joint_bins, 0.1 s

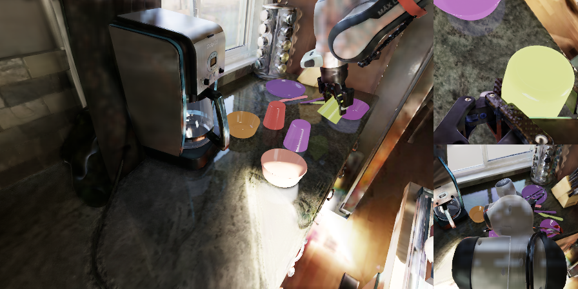R joints -26 1 4 -136 -25 128 -61, 398 -241 89, -25 -27 -93, -81 58 5, 68. Camera 263 537 442, 51 -61 -61, -75 -66 2

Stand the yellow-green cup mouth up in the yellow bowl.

125 129 125 129 146 133 109 82
